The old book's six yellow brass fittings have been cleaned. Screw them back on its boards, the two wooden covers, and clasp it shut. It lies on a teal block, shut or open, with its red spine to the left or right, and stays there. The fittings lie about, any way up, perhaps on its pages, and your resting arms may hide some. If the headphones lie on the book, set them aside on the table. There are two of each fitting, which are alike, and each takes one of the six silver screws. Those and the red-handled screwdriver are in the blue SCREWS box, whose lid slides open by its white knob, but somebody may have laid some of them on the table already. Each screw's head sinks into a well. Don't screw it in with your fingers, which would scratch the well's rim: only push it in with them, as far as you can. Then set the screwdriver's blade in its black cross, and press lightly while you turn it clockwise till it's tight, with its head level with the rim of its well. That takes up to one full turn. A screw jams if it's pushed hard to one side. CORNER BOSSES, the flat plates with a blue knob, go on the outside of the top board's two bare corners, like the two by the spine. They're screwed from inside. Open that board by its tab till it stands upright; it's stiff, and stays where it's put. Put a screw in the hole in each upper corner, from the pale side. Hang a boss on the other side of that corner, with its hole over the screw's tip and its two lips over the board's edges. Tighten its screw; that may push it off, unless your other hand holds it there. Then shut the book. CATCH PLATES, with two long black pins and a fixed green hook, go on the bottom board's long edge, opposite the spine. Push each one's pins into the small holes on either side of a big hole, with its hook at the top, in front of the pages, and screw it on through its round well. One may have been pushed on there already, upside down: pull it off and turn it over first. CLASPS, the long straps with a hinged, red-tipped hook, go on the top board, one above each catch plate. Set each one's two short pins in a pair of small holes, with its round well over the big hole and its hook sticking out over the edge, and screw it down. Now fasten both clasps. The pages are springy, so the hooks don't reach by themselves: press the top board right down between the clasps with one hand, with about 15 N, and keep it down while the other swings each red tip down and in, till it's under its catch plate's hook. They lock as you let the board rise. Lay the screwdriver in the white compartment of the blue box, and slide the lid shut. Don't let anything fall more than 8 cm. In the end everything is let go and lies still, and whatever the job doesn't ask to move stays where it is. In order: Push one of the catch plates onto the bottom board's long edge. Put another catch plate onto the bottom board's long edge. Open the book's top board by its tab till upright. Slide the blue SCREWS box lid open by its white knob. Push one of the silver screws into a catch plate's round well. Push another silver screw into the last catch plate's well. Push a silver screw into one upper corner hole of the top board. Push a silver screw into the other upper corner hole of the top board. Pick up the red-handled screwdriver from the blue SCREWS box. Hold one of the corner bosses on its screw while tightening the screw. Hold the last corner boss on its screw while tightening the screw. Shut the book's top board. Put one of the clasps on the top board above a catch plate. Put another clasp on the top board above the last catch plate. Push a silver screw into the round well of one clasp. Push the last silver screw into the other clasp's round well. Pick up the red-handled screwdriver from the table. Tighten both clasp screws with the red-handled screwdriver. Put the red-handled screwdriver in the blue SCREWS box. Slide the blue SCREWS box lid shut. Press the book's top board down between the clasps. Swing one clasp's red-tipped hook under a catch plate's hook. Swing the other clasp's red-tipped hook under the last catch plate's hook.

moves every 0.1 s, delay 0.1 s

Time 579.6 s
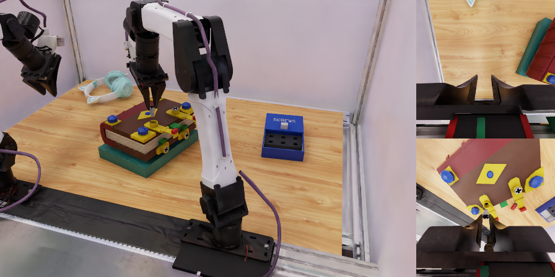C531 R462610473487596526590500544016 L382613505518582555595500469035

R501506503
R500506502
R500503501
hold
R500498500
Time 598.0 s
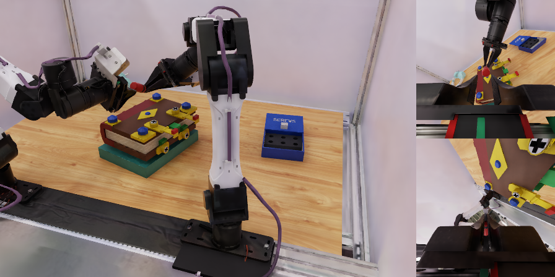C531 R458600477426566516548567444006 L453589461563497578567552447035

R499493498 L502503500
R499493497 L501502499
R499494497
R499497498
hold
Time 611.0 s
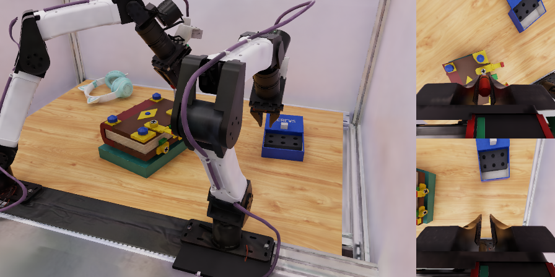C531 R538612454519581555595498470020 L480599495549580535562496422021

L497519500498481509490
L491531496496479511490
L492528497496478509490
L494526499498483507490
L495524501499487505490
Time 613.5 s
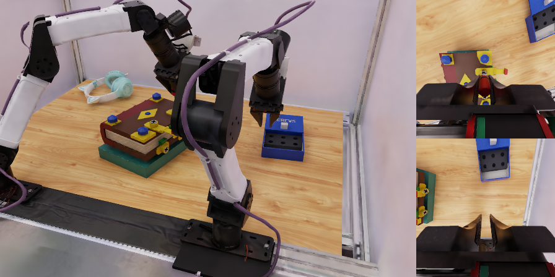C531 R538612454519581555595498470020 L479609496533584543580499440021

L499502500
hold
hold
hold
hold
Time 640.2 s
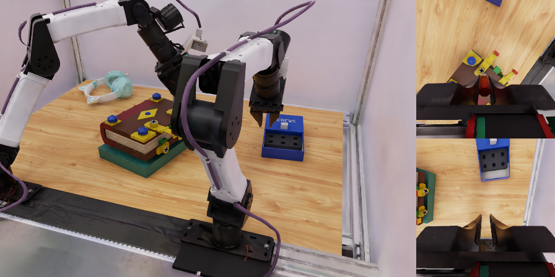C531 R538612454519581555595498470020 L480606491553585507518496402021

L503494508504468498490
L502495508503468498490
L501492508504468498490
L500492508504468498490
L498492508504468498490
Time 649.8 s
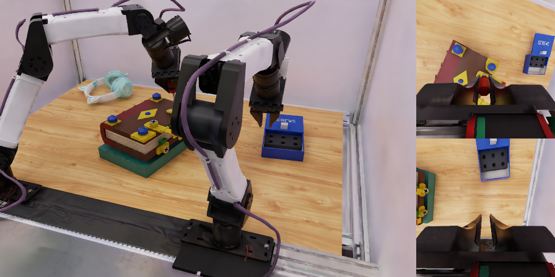C531 R538612454519581555595498470020 L475609500518576562598488487021

L503506487497504501490
L502506489497503502490
L501505493498502502490
L500501498
hold
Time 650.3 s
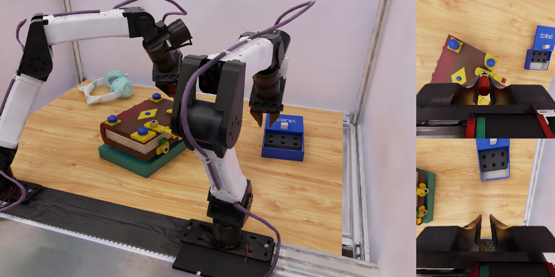C531 R538612454519581555595498470020 L477610497519578560598488484021

hold
hold
L500500500
L500500499
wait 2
L502500499
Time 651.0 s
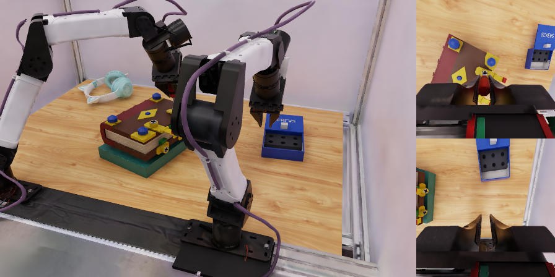C531 R538612454519581555595498470020 L476610497519578559598489484021

L502500499
L504500499
L504501499
L503502499
L502502500
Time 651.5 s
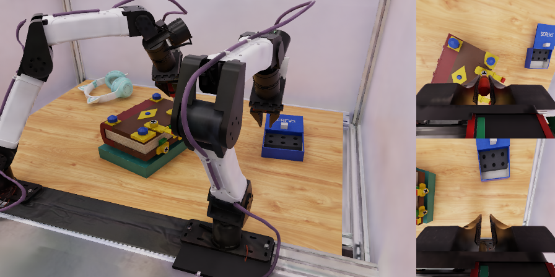C531 R538612454519581555595498470020 L476610496519578559598489483021

L501502500
L501502501
L501502500
L501502500
L501502500
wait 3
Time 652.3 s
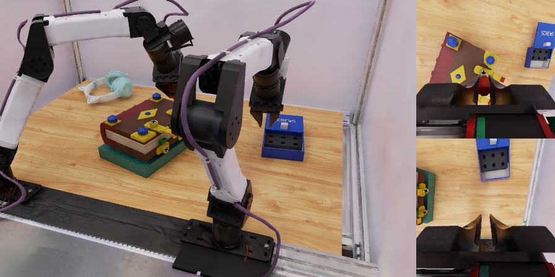C531 R538612454519581555595498470020 L477610495519579559598489483021

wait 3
L501497499499500500490
L502494496498501499490
L501495499
L498498501499500500490
L496501503
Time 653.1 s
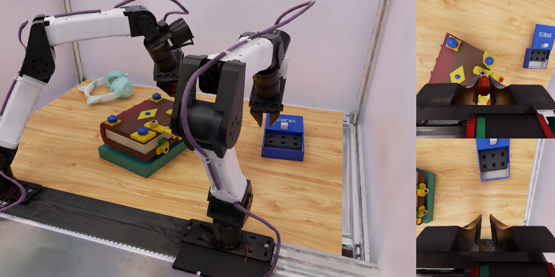C531 R538612454519581555595498470020 L478609495519578559598488484021

L496500503
L496501503500500500490
L496501502
L497502502
L497500503
L498498503
L497499503
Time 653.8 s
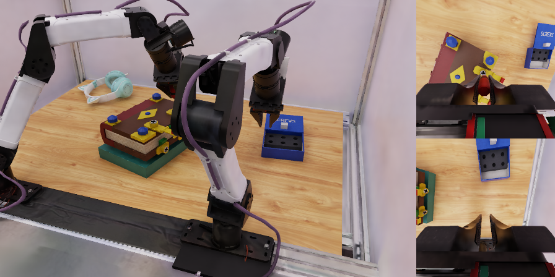C531 R538612454519581555595498470020 L477610495519578559598489484021

L497500503
L497499503
L498498501
L499499500
hold
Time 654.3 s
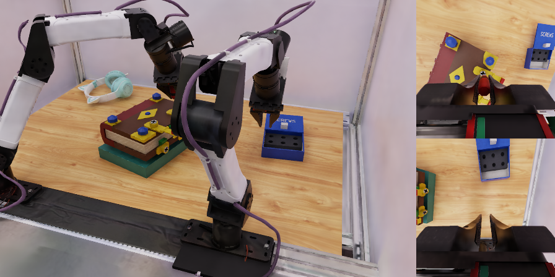C531 R538612454519581555595498470020 L477611496519578560598489484021

L498499500
L498498499
L498498499
L498498499
L498498499
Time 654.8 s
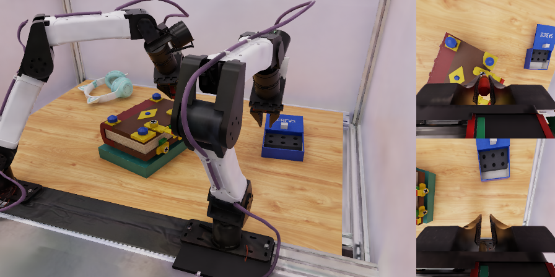C531 R538612454519581555595498470020 L478611496519578560598488484021

L498498499
L499498499
L499498499
L499498499
L499498499
L499498499
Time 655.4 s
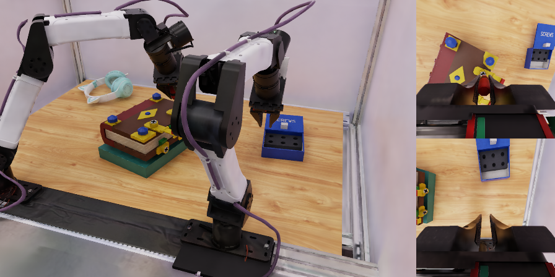C531 R538612454519581555595498470020 L477611496519578559598488483021

hold
hold
hold
hold
hold
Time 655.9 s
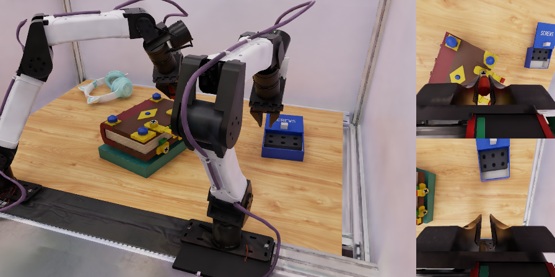C531 R538612454519581555595498470020 L477611495519578559598488483021

L500495500499500500490
L500491499498501500490
L500493501499500499490
L501497503501499499490
L501503503
L502504502
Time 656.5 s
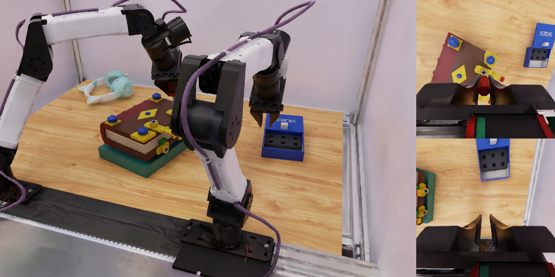C531 R538612454519581555595498470020 L476609495519579558598488483021

L502504502
L502504502
L502505503
L502504502
L503503503
L504501503
L505501503
L504501503
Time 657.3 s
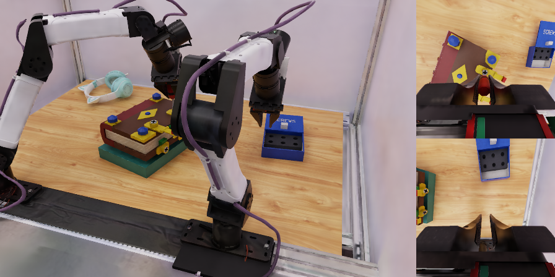C531 R538612454519581555595498470020 L476611495518580558598490483021

L504500503
L504501503
L504501503
L504501503
L502502504
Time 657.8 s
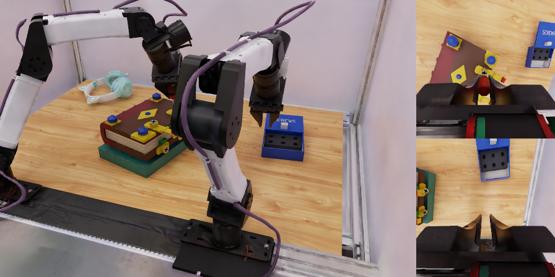C531 R538612454519581555595498470020 L476611495519579558598489483021

L500504504
L500505503
L500505502
L501505501
L500505501
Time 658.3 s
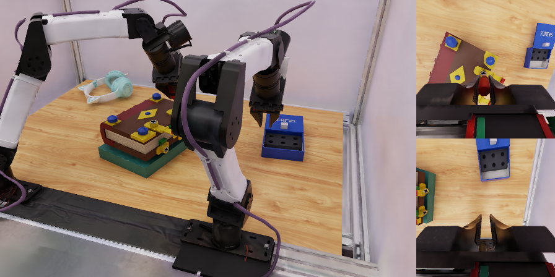C531 R538612454519581555595498470020 L477611496520578559598487483021

L500505501
L500505501
L500505501
L500505501
L500504501
L500504501
L500504501
L500504501
L500504501
L500504500
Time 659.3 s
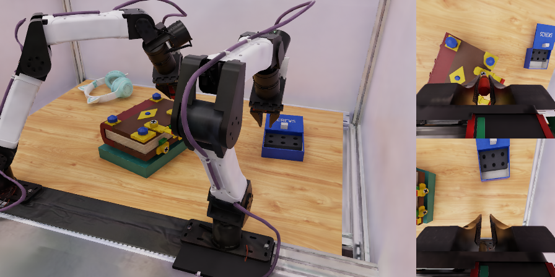C531 R538612454519581555595498470020 L477611496520578559598487483021

L500504500
L500504500
L500504500
L500504500
L500503500
L500503499
L500503499
L500503500
L500503500
L500503500
L500503499
L500502500
L500502500
L502502496504507501490
L504502493508514502490
L503503494508521501490
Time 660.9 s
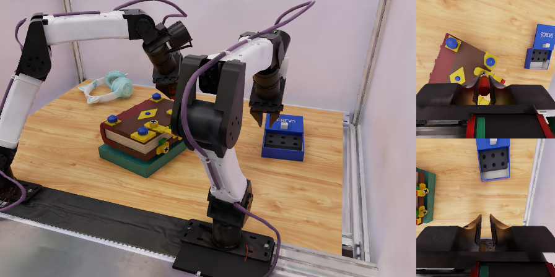C531 R538612454519581555595498470020 L477611496521577560598488482021

L502503498506526502490
L503502498503529503490
L505498494502532502490
L505498494501533502490
L504498493501533501490
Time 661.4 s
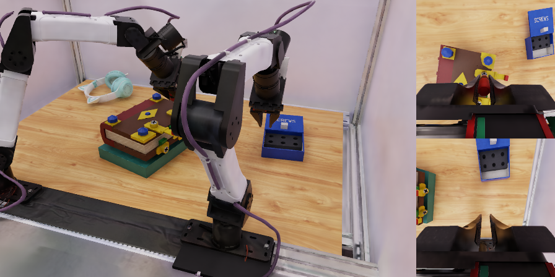C531 R538612454519581555595498470020 L477613495535573559589492456021

L504497493501533502490
L503497493501534502490
L502497492501534502490
L502496492501534501490
L501496491502534501490
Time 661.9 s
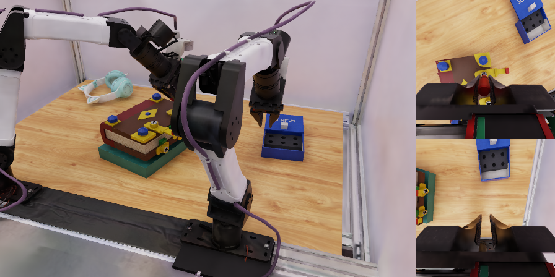C531 R538612454519581555595498470020 L479613495553572544568496426021

L500496490502534501490
L500494490502534501490
L500493491502534501490
L500493490502535501490
L500494491503535502490
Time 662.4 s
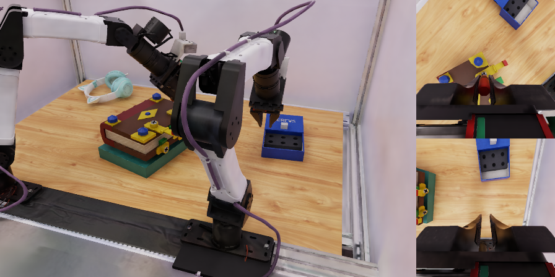C531 R538612454519581555595498470020 L479613494563573528542499409021

L500494491503534502490
L500496491503534502490
L500496492502534501490
L499496492502534501490
L498496493502533501490
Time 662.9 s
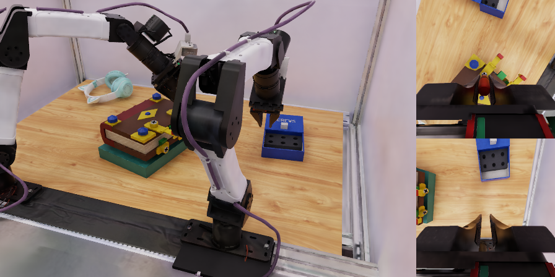C531 R538612454519581555595498470020 L479613492567574505505502400021

L498496493503533500490
L498496493503533500490
L497497493503533500490
L497497493503533500490
L496497493503533499490
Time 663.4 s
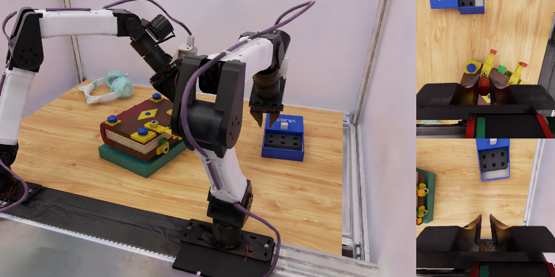C531 R538612454519581555595498470020 L479613491563576485471505404021

L495497494504533499490
L494498494504532499490
L495498495503525499490
L495498496502517499490
L496497497501510498490
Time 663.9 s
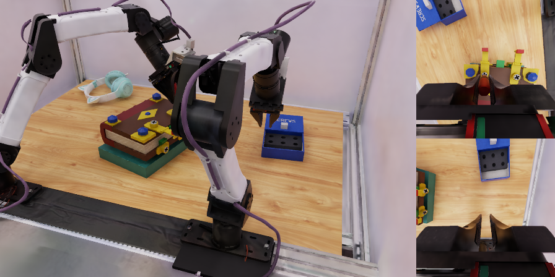C531 R538612454519581555595498470020 L479613490555578471446507416021

L496497498500506498490
L500500500500500500490
hold
hold
hold
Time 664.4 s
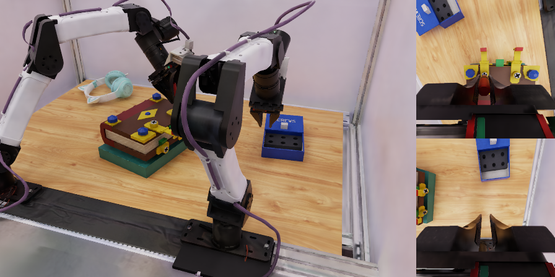C531 R538612454519581555595498470020 L478613490555578469442509419021

hold
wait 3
L500500499500497500490
L501501498501492500490
L500491497501493500490
L499481498500495500490
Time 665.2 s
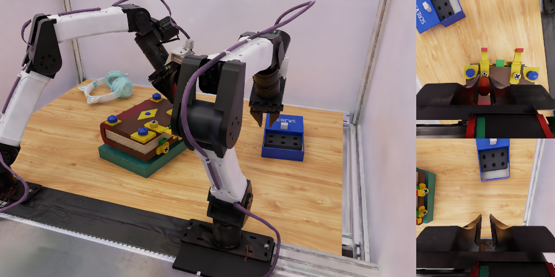C531 R538612454519581555595498470020 L478613490557577472446508416021

L496479503500489499490
L494477506499483497490
L493479506500484495490
L496477501500482494490
L499477498500480495490
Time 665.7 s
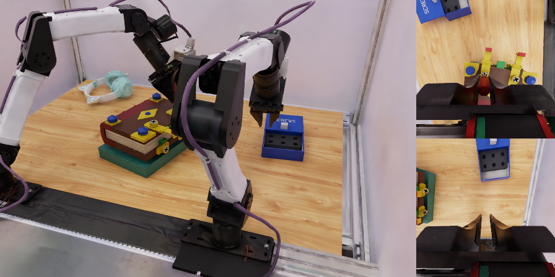C531 R538612454519581555595498470020 L478613491560577478458506409021

L499477498500476495490
L497477500500473495490
L497476501499471494490
L497476502499471494490
L497476502498470494490
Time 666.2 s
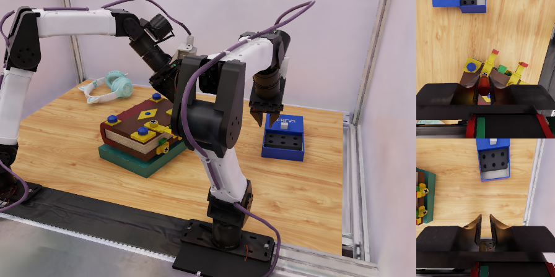C531 R538612454519581555595498470020 L479613491565576493483505402021

L497476502498471494490
L496476501499471494490
L496475501499471493490
L495475501499471493490
L495475501499471493490
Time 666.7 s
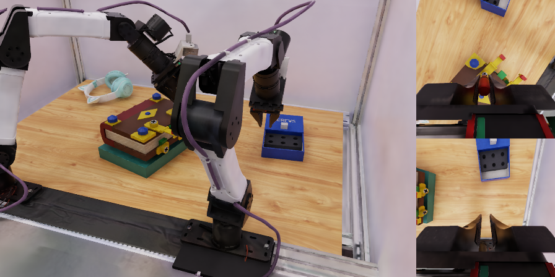C531 R538612454519581555595498470020 L479613493564575515520503402021

L495475502499471493490
L495475501499471492490
L495474501499471492490
L496473501499471493490
L496473501499471493490
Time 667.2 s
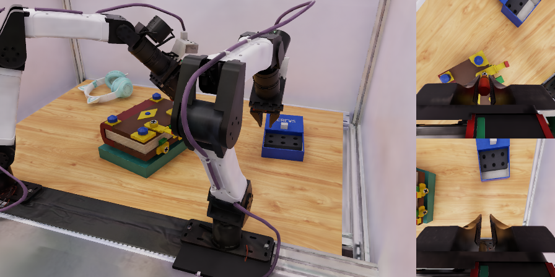C531 R538612454519581555595498470020 L478612494557575534551500414021

L496474501500471493490
L497473502500471493490
L497475502500471493490
L497477504499471493490
L497480503498472493490
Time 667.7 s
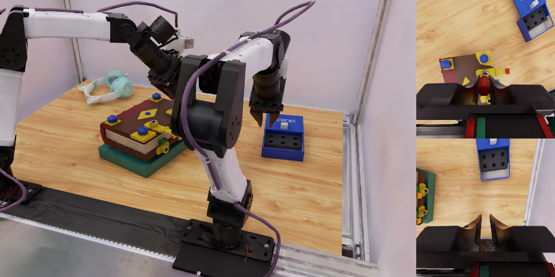C531 R538612454519581555595498470020 L477611495544575550577497436021

L499480502499480494490
L500479500500488494490
L500479498501494495490
L501479497502497495490
L502479497502499495490
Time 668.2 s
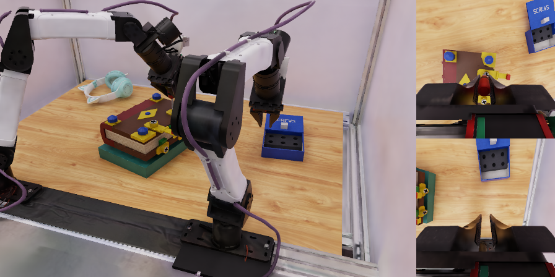C531 R538612454519581555595498470020 L476611496536575555587495451021

L503479497502500495490
L504480497502501495490
L503481498502501495490
L501485499502500496490
L500488500501500497490
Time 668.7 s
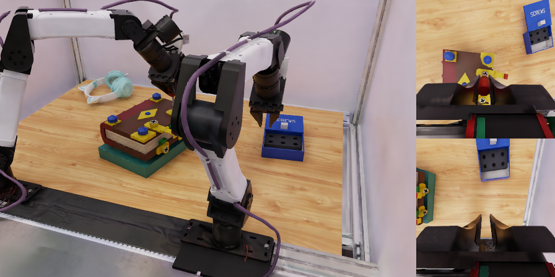C531 R538612454519581555595498470020 L477609495537574556587494451021

L500489500
L500491500
L500496500
hold
hold
